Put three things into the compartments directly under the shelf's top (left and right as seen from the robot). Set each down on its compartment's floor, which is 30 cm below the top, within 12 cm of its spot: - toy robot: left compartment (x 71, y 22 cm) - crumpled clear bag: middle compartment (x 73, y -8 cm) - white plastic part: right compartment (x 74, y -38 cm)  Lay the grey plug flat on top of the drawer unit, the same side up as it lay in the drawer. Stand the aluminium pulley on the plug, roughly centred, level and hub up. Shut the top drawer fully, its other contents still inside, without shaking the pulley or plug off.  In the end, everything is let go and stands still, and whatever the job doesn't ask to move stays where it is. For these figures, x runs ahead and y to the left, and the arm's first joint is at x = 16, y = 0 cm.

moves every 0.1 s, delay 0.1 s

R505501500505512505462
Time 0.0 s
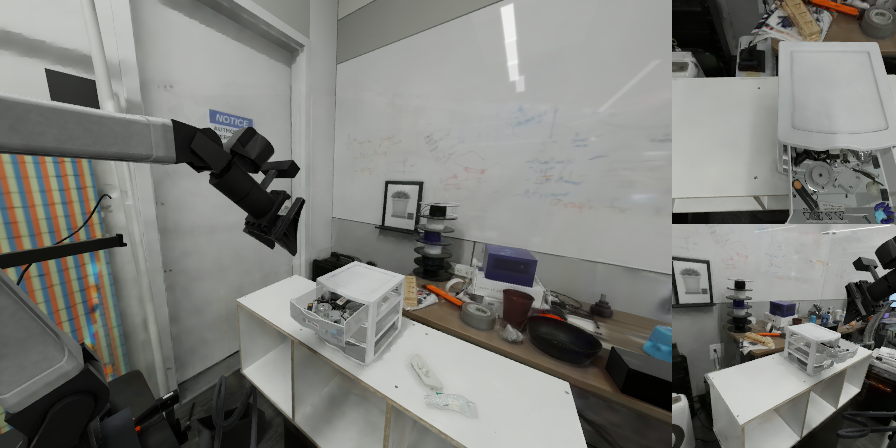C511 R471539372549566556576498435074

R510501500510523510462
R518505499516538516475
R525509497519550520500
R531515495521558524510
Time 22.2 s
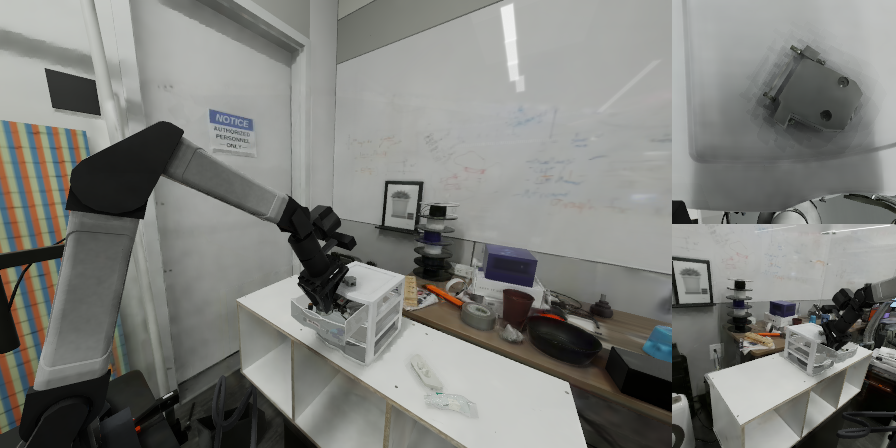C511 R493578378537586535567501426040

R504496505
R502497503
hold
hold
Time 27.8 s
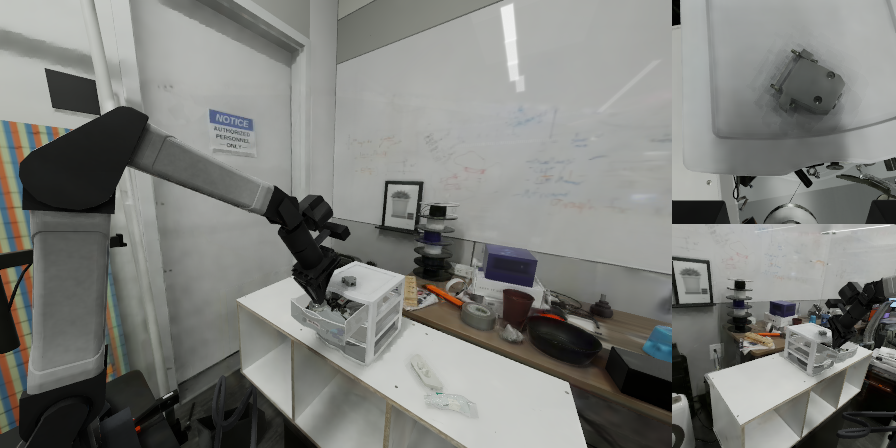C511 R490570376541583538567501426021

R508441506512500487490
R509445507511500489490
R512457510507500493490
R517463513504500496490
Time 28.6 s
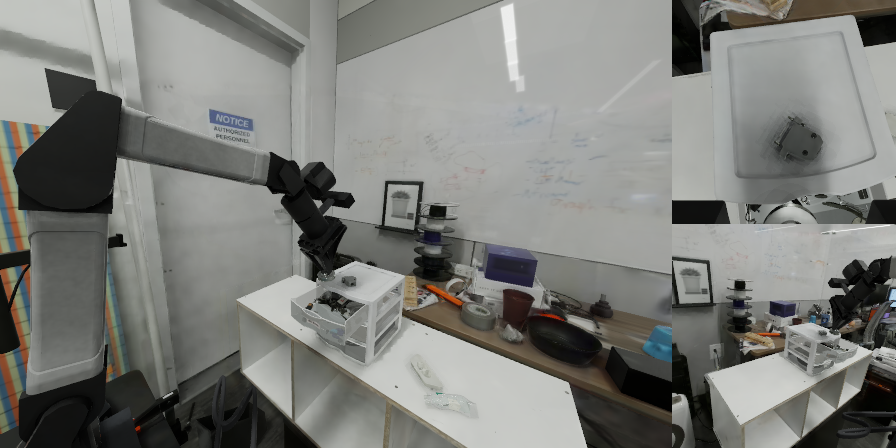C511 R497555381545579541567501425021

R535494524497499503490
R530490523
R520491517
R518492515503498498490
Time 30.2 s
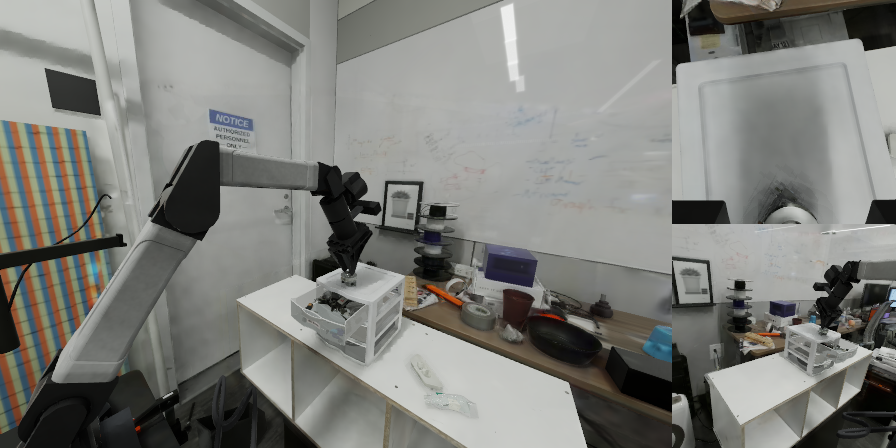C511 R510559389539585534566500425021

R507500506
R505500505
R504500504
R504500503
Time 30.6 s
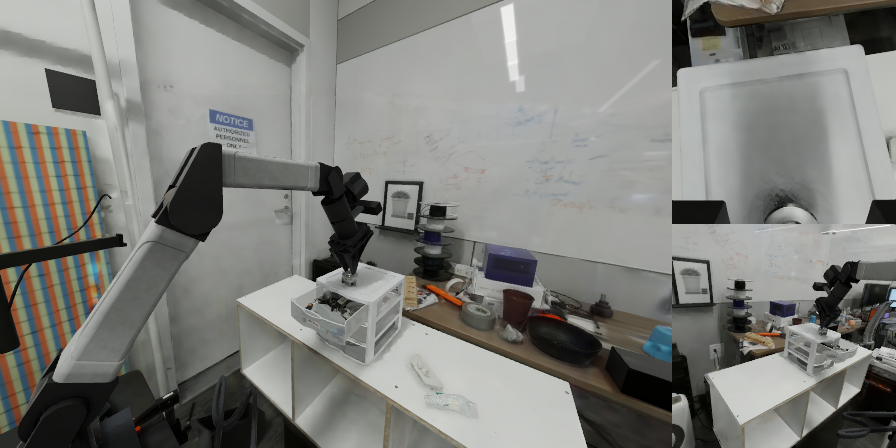C511 R511559390539585535567500425021

R503500503
R503500503
R503500502
R502500501
hold
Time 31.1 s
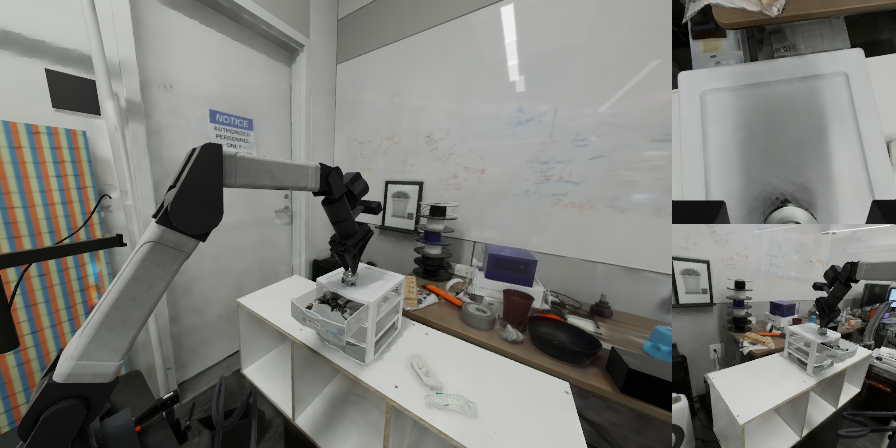C511 R511559391540585536567500426021

hold
hold
hold
hold
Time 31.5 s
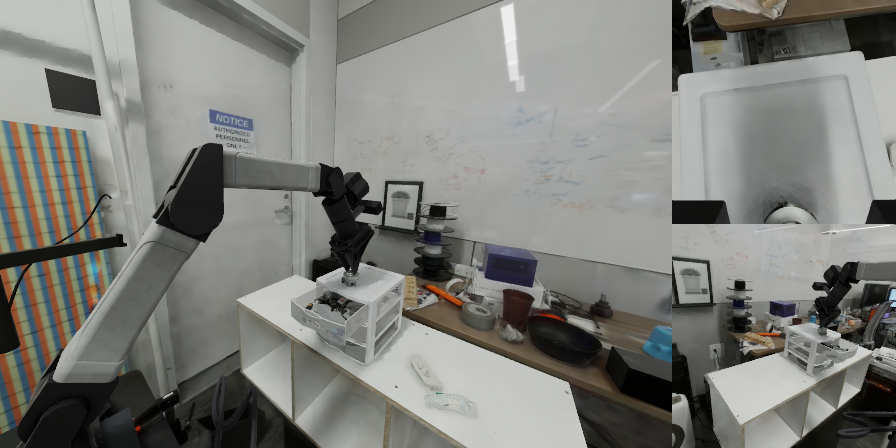C511 R512559391540584536567500426021

hold
R499499499500500501519
R499497499500500501519
R498486499502500499516
R497473498504500496500
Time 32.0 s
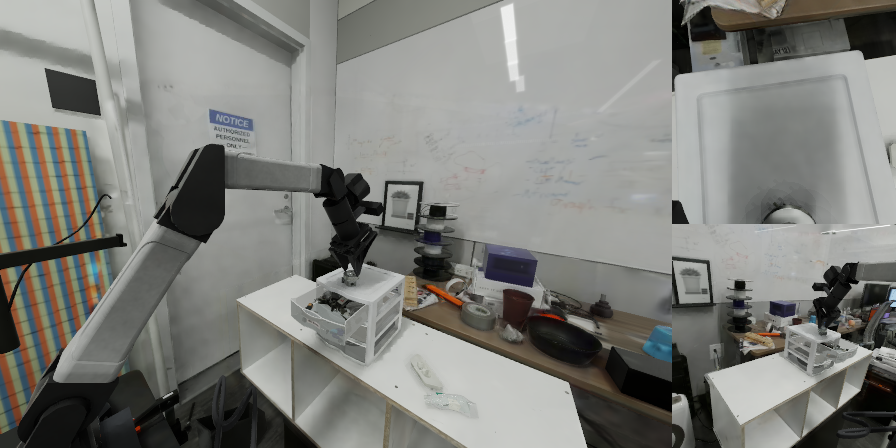C511 R512559391540584536567500425041

R495464496504499494500
R494455494505499493500
R492454486502499492488
R491455478499499491488
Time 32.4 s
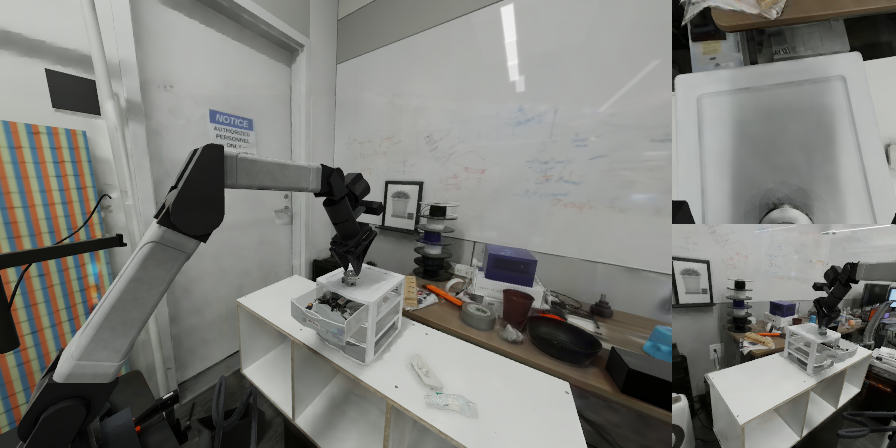C511 R512559391540584536567500426038

R486462460491498491495
R482472444483498492507
R478480429477499493500
R476484420474499493500
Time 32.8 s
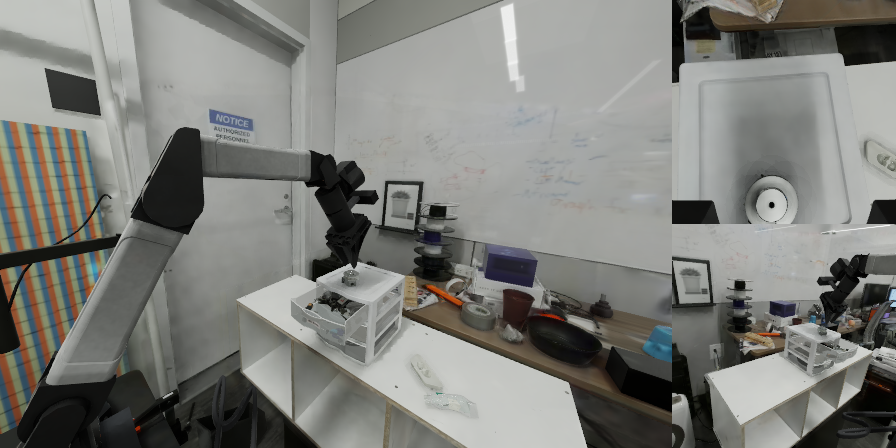C511 R510553383544583533570492429027

R476484425476500494500
R478482434480500494500
R483484452485501495500
R485489463488501497500
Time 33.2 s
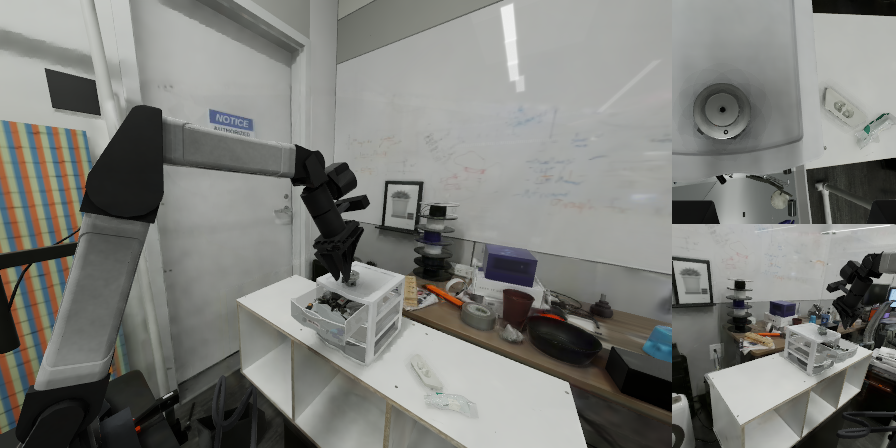C511 R504554365545588517570476433027

R489495475491501499500
R491498481493501501500
R492494484495501500500
R493492486496502499500
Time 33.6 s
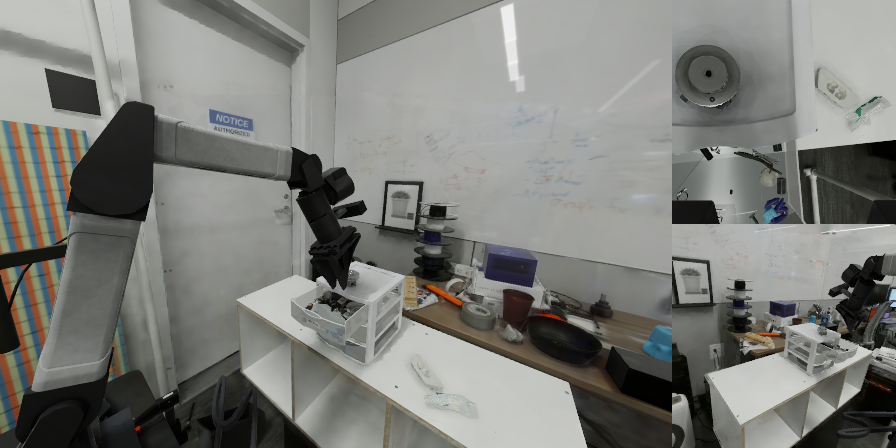C511 R503556361545589511571473435027

R493491487496502499500
R493491488496502499500
R493490488496502499500
R493490488496501499500
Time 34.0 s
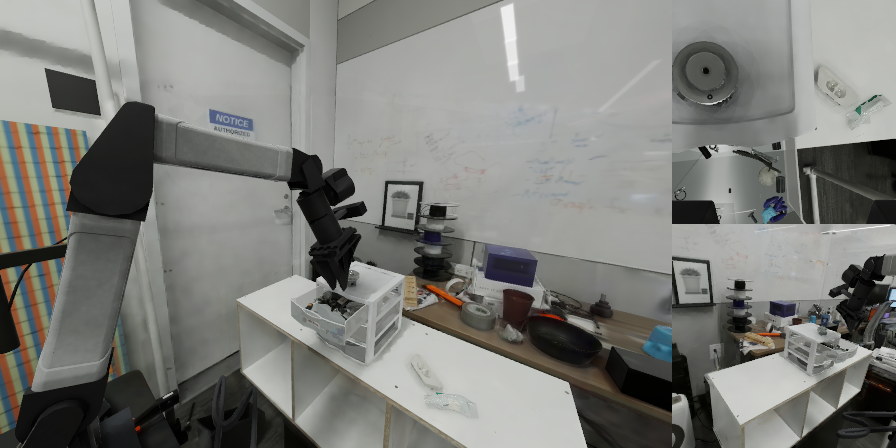C511 R503556361544589511571473435027

R493490489497501499500
R495490492
R496491495
R498493498
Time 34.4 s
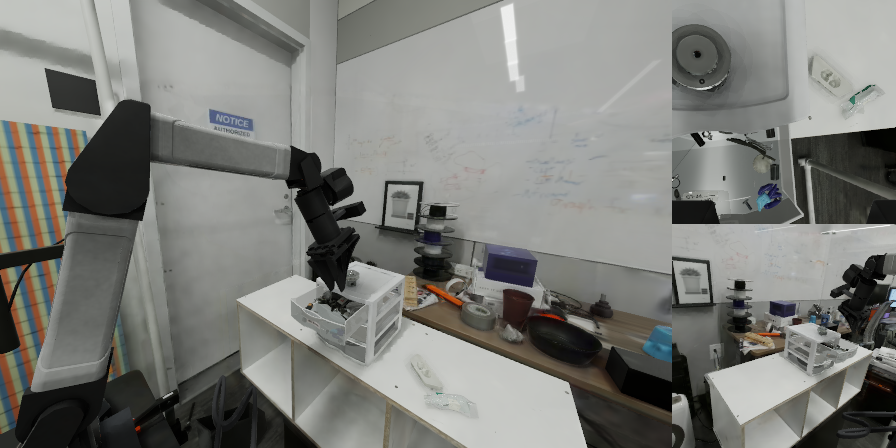C511 R501555358544589507570470435027

R499497500
hold
R500502501
R500502501
R500502501
R501501502
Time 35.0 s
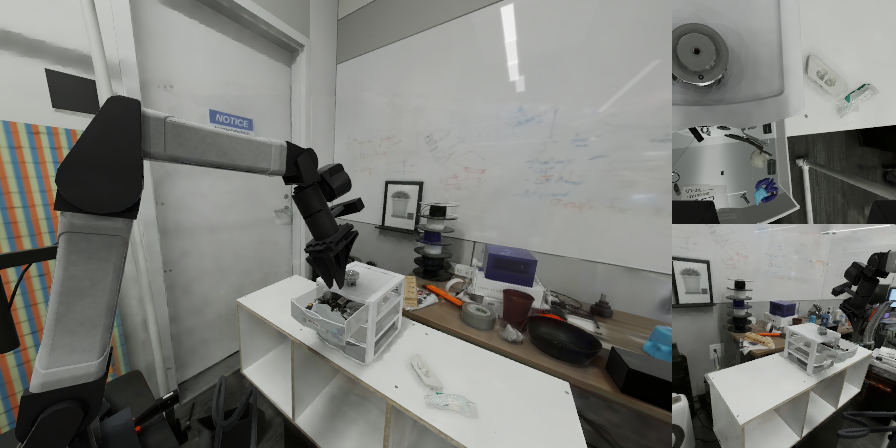C511 R501553357545589507570470435027

R501500502
R501500502
R501500502
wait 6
R503514502498500503500
R504528503496500506500
R504542503493500509500
R503553503491500511500
R502553502491500512500
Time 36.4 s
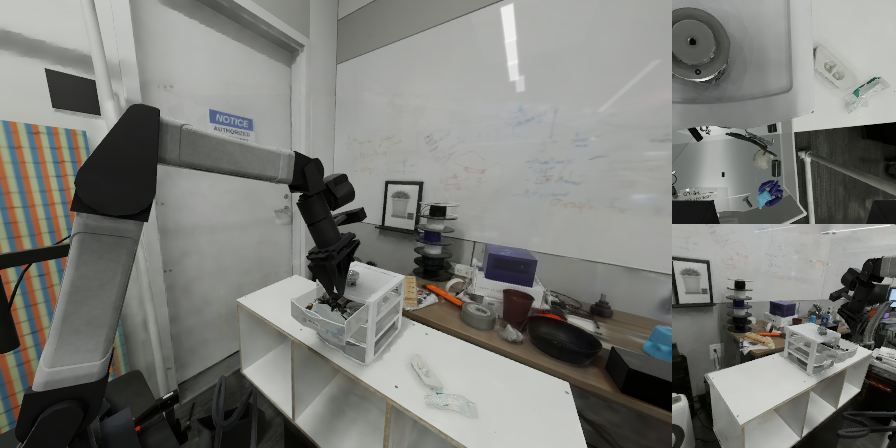C511 R501560357540591503572471437027

R500551500492500511500
R500542500493500509500
R499534500495500507500
R499527500496500505500
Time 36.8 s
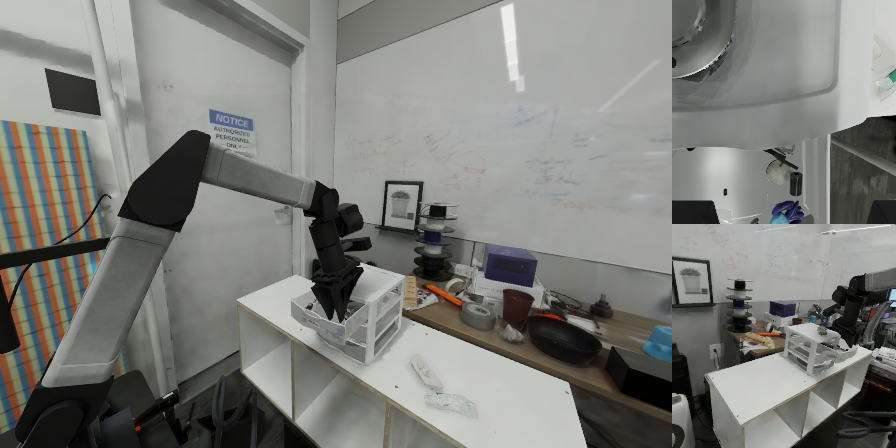C511 R501573357530595495575473439027

R499523500497500504500
R500518501498500503500
R500516500498500503500
R500513501
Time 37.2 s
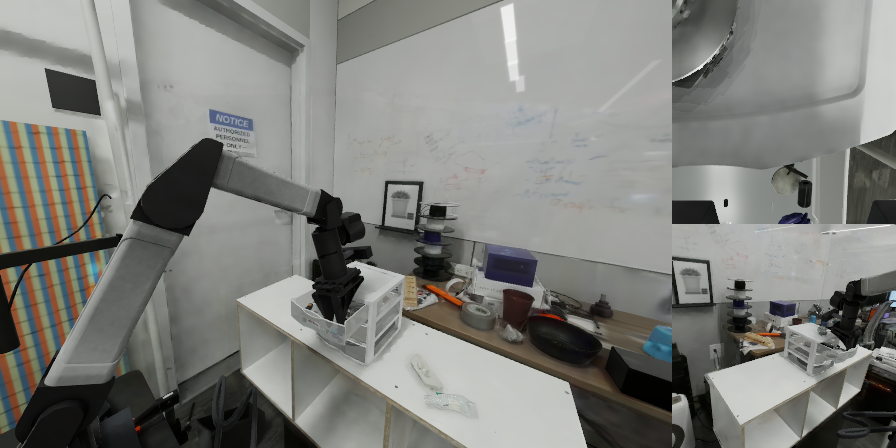C511 R501577357527596493575474440027

R500511501
R500510501
R501510501
R501509501
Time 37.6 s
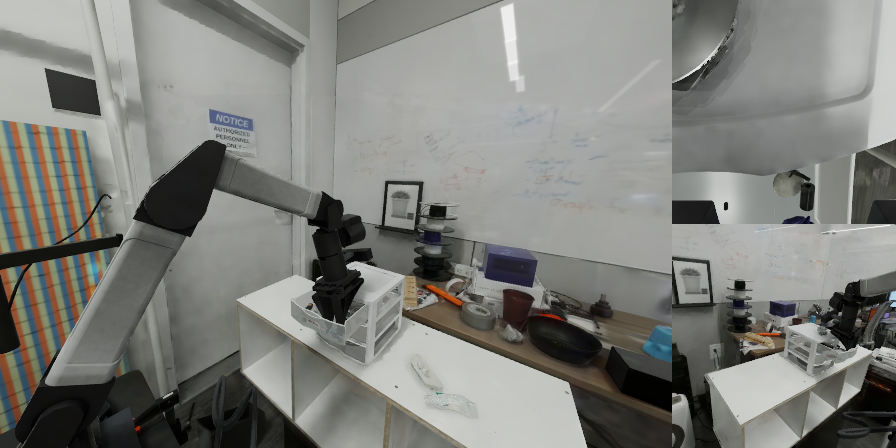C511 R501578357526596492576474440027

R501506501
R501505501
R501505501
R502499502501500499500
R503493502502500498500
R504490502503500497500
R504488502503500496500
R504488502503500496500
R504488502503500496500
R504488502503500496500
R504488502503500496500
R504489502503500496500
R504489502503500497500
R502490501502500497500
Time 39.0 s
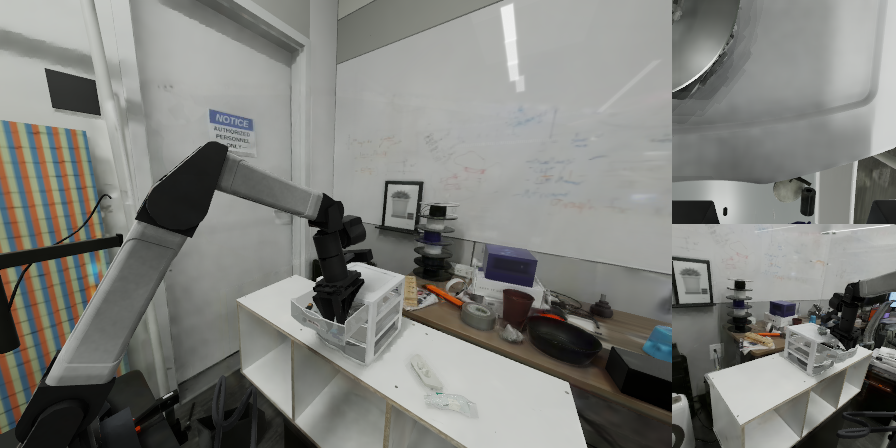C511 R501578358527596493576474440027

R500491500
R500494499
R499498499
R499501499
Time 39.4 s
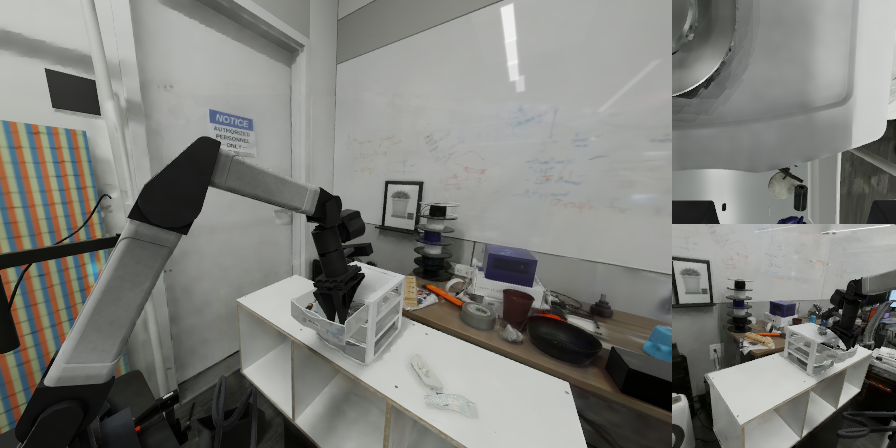C511 R502575358530595495575473439027

R499501498
R499501499
R499501499
R499501499
R499501499
R499501499
R499501499
R499501499
R499501499
R499501499
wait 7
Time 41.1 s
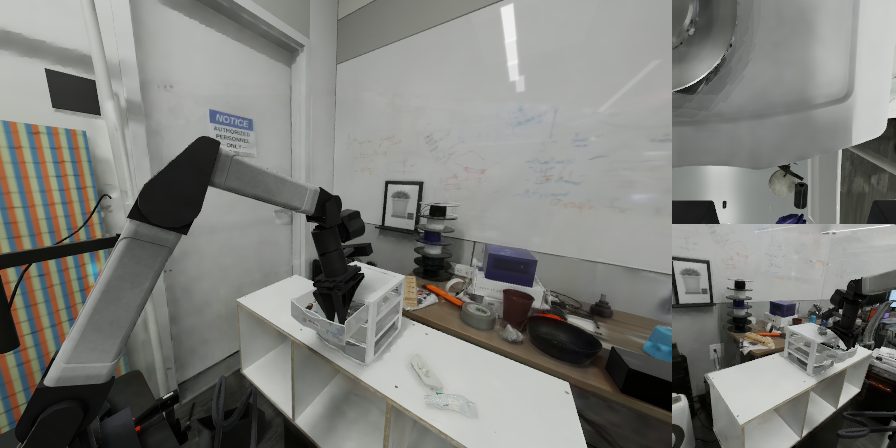C511 R502575358529595495575473440027

R500501499500500500495
R500501499500500500495
hold
hold
hold
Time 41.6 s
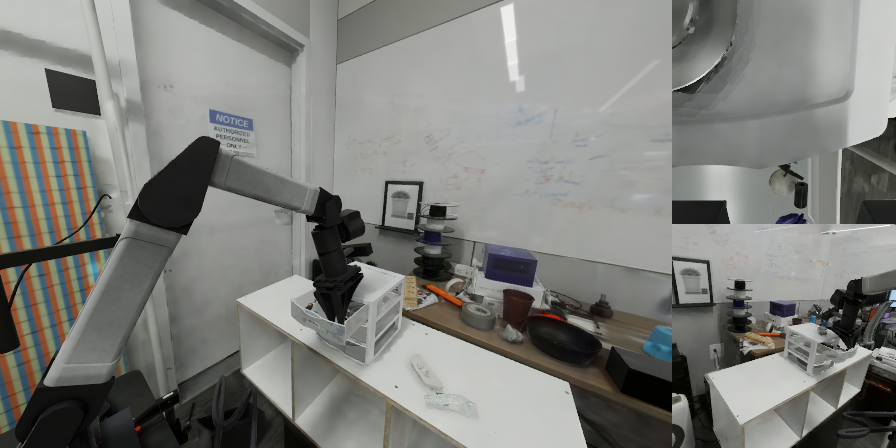C511 R502575358529595494575474440021

hold
R499506499499500501500
R499510498499501503500
R498514498498500503500
R498518498497500504500
R498517499497500504500
R497515499498500504500
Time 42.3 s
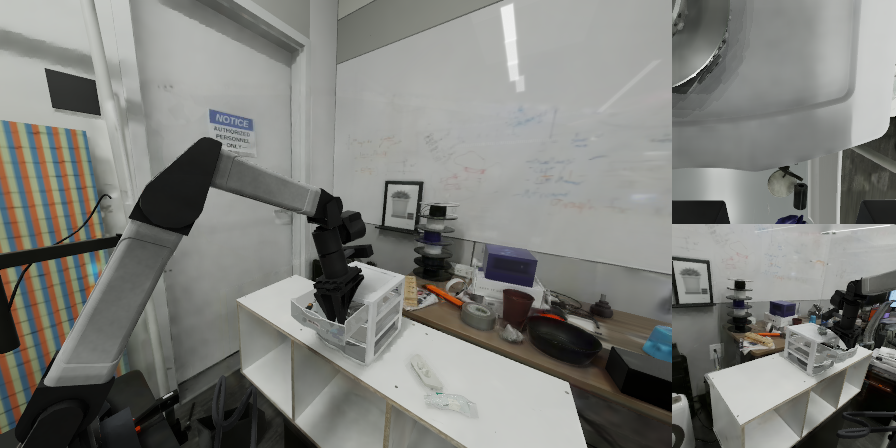C511 R502576357529596494575474439021

R498511499
R498508500
R498508500
R498508500
R498507500
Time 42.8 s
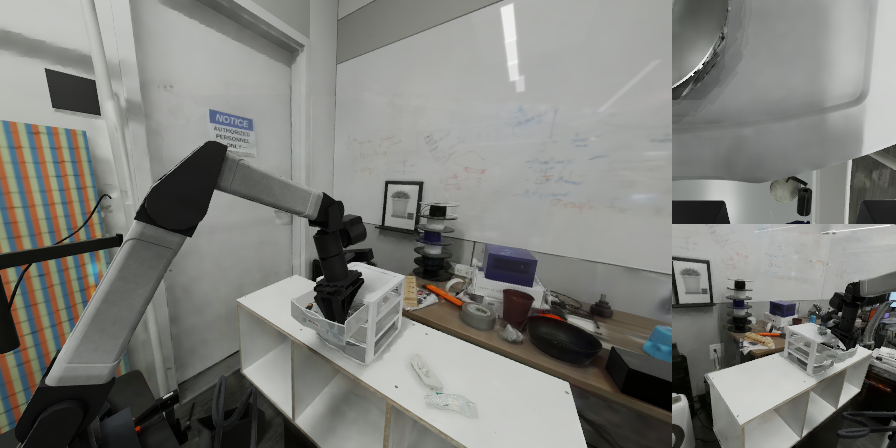C511 R502578357527596493576474440021

R498506500
R498504500
R499504500
R499504500
R499504500
R499504500
R499504500
R499504500
R499503500
R499503500500500501486
R499503500500500501486
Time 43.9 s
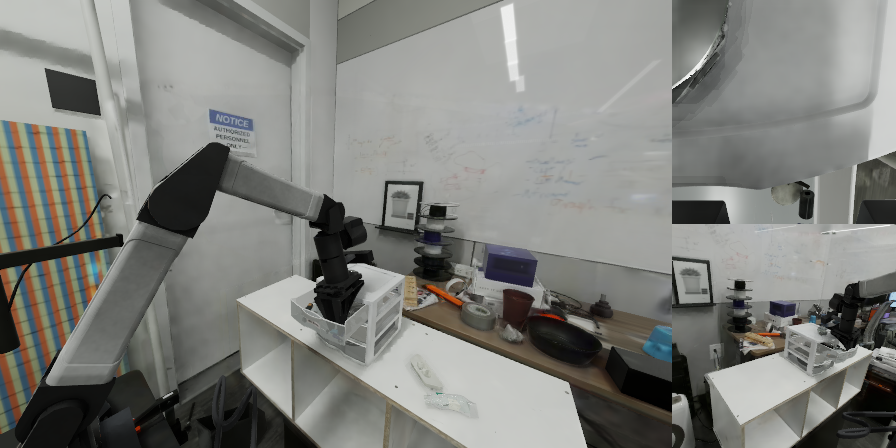C511 R502579357526596492576474440021

R498503500500500501491
R499504501500500501495
R499504501
R499504501
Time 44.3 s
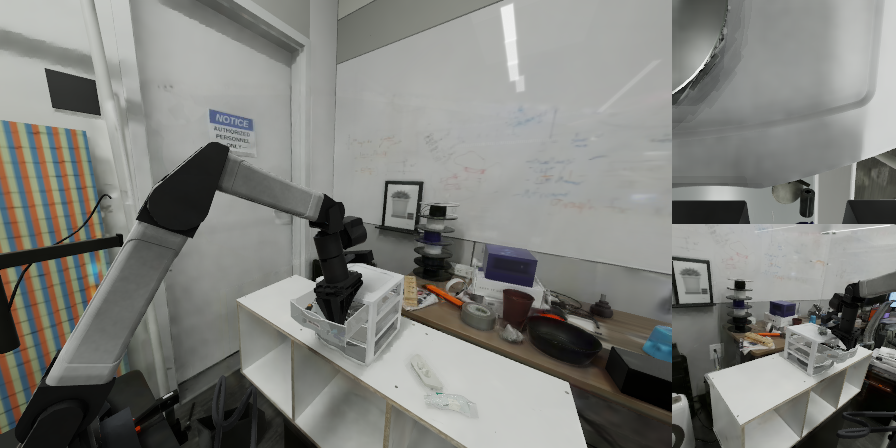C511 R502579357527596492576474440012

R499504501
R499504501
R499504501
R499504501
R499504501
R499504501
R499504501
R499504501
R500495501502501498490
R501486502503501496490
R501482502504501495490
R501479503505500495490
R501479503505500495490
R501479503505500495490
R501479503505500495490
R501479503505501495490
R501479503505501495490
R501479503505501495490
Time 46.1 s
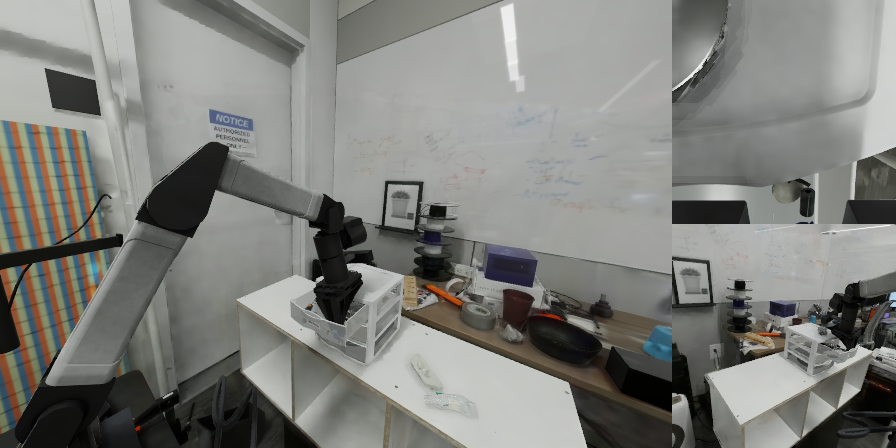C511 R501579357527596492576474440012

R502480503504500495490
R503483503504500495490
R502490502502500497490
R502497502
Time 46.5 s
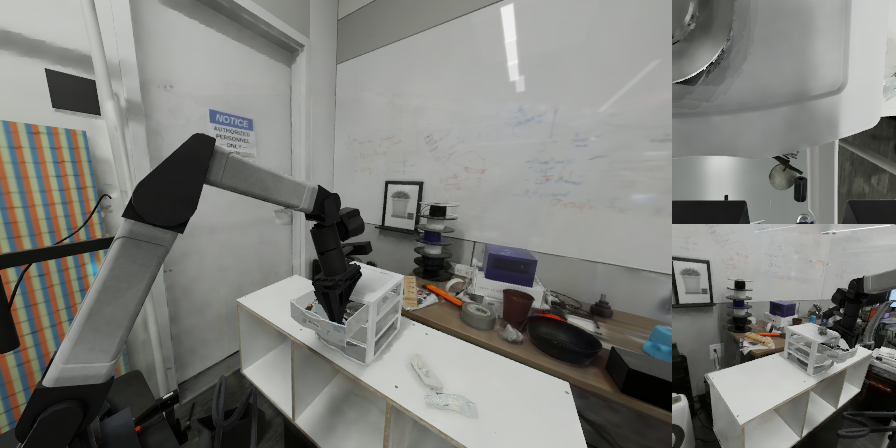C511 R501574357530595495575474439012

R501501501
R501502501
R501502501
R501502501
R501502501
R501502501
R501502501
R501502501
R501501501
R501502501
R501501501
R501502501
R501501500
R502501500
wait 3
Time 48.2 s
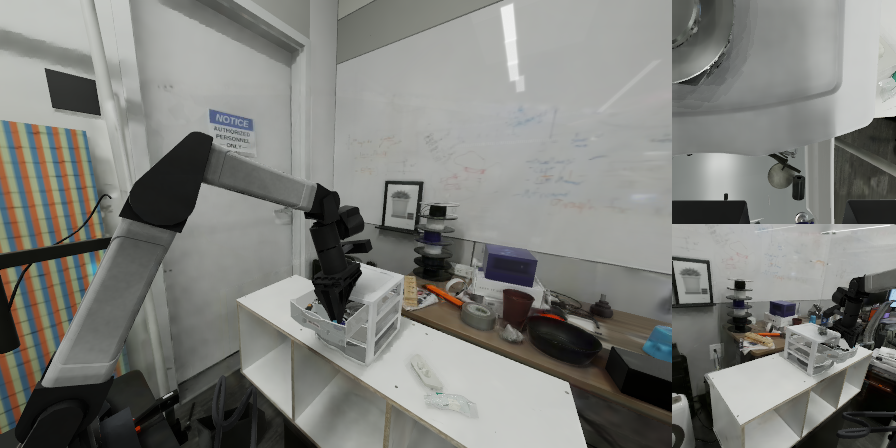C511 R501574357530595496575473439012

R501498501
R501498501
hold
hold
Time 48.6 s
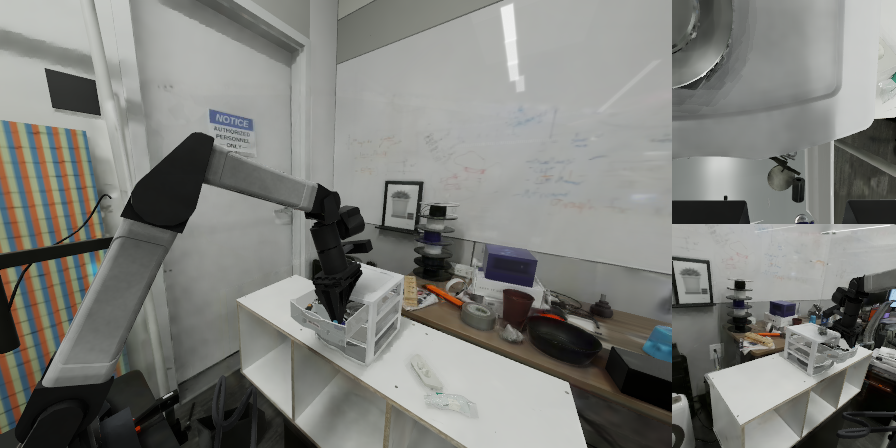C511 R502573357530595496575473439012

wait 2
R498487502502500497490
R496474505504499494490
R494464507505498490490
R491453510505497486490
R482450514502494482490
R473456516498493481490
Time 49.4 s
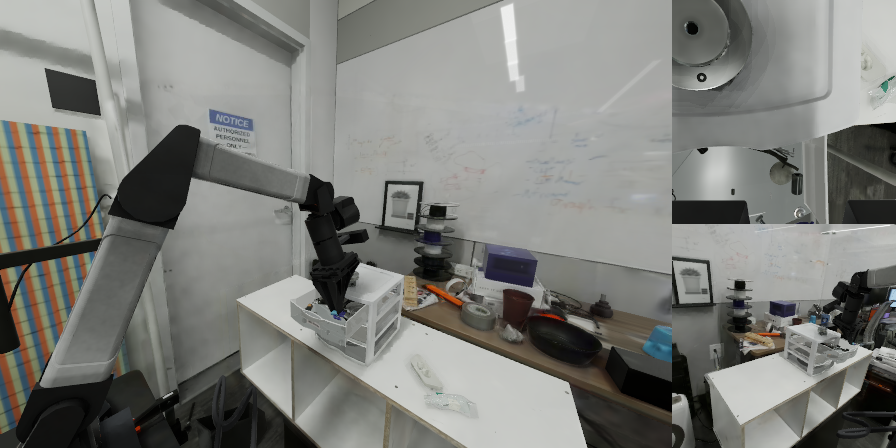C511 R501567360537593500574470440012

R459467521493489480490
R448476525490487480490
R445485526490486480490
R447489525493487479490
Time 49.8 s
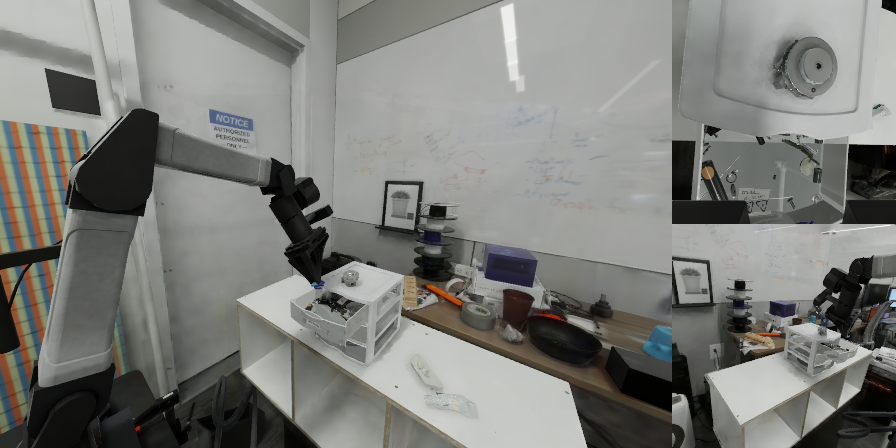C511 R490557369551586502576456451012

R454497520495489480490
R459503517497491481490
R468507516500494483490
R474509515503496484490
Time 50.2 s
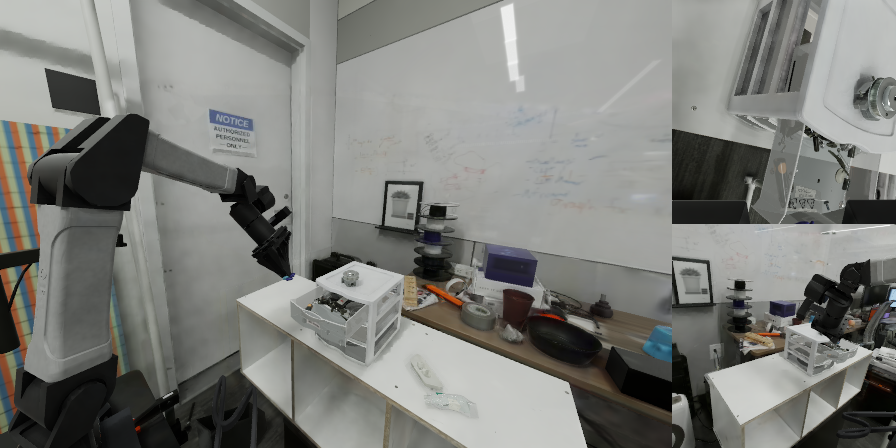C511 R469559381565576507574439472012

R476521517507497482490
R474534520508498480490
R471555519508498481490
R472568519509499481490
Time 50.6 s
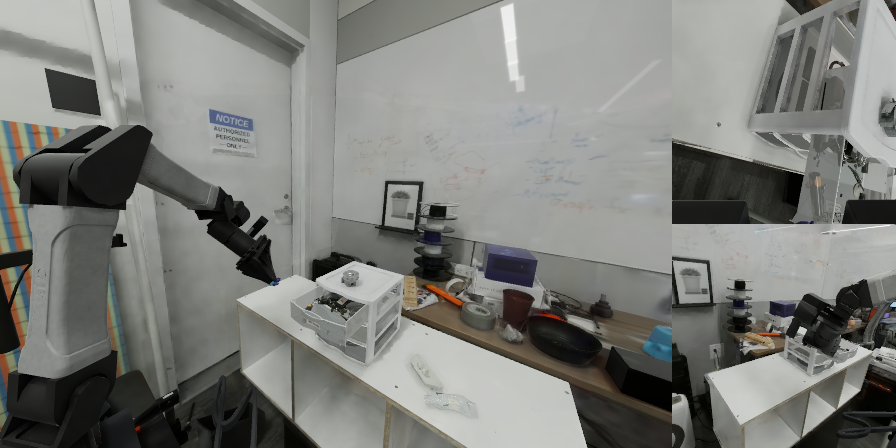C511 R459567388575565514566429475012

R477578513510500482490
R480580510511501483490
R482578510513502485490
R483577511516502486490
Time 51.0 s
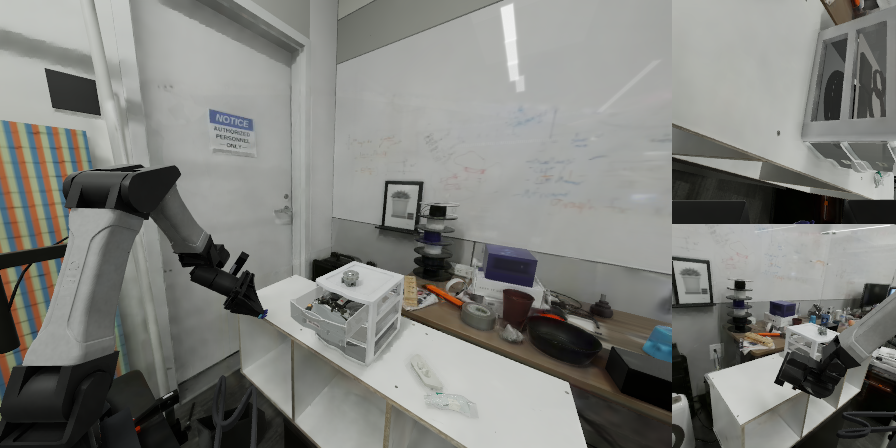C511 R450595391583553518556420478012

R485578511519503489490
R487578510520504491490
R490575515524505495490
R491571525530506498490
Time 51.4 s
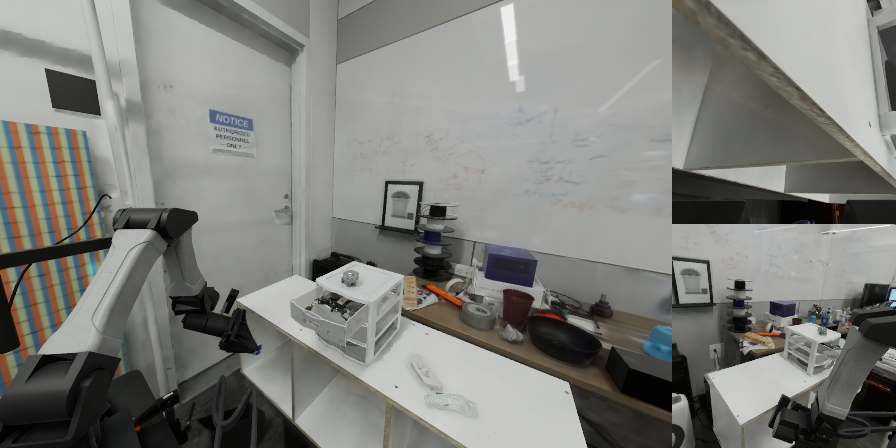C511 R446620392588543521548417472012

R491564539539506503490
R491562546544505506490
R492555553549503511490
R494551557552501514490
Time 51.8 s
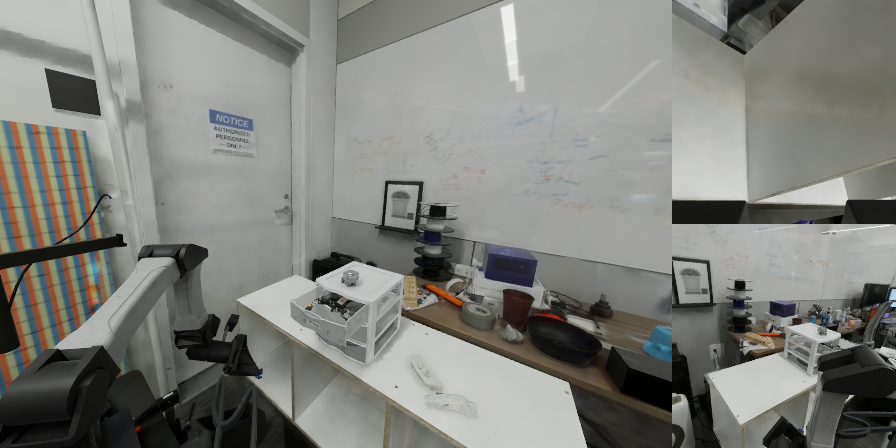C511 R443649400588537528547431445012

R496539557549498517490
R496531558545494518490
R497519553537491517490
R496513549530488515490
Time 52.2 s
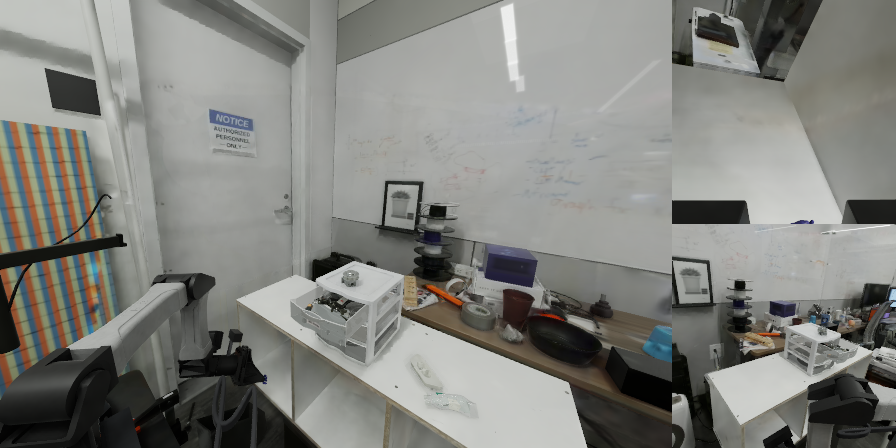C511 R443664412585533542552462424012

R493508547525483514490
R491507547521480513490
R492506549518476512490
R492506551515472511490
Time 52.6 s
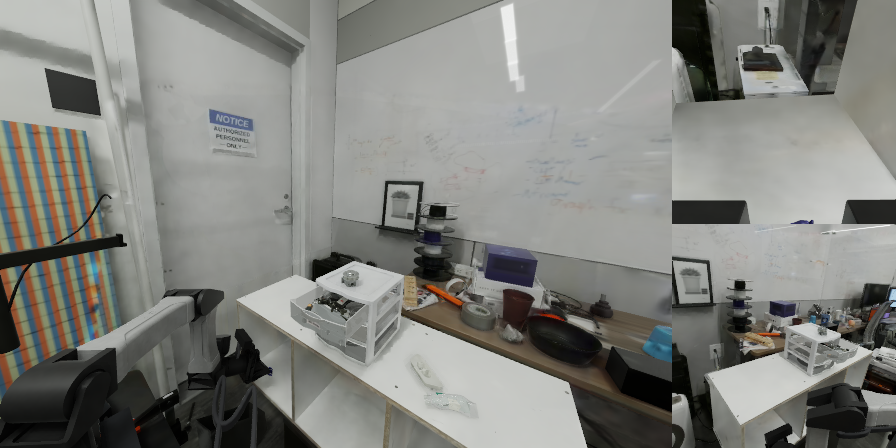C511 R443670427574530561565495424012

R496506547510474508490
R498506540506476505490
R498511524500483503490
R498518509495488502490
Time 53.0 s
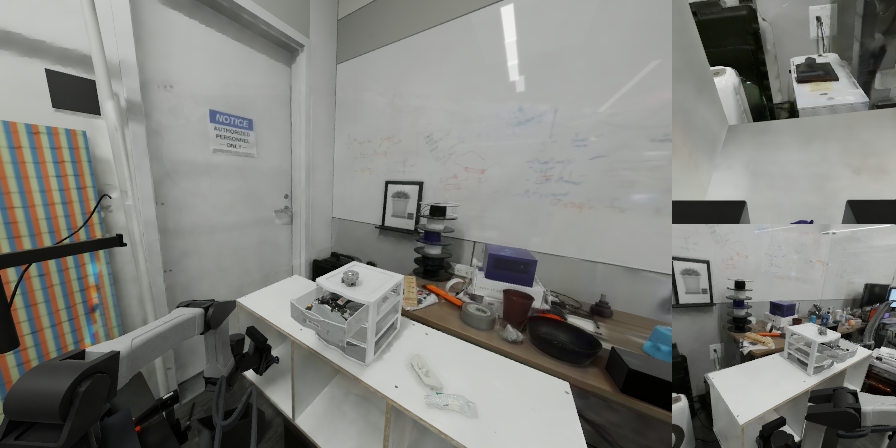C511 R445670441559525577577512437012

R496528492488492501490
R496538481482495500490
R497537479483496500490
R498531481485497500490
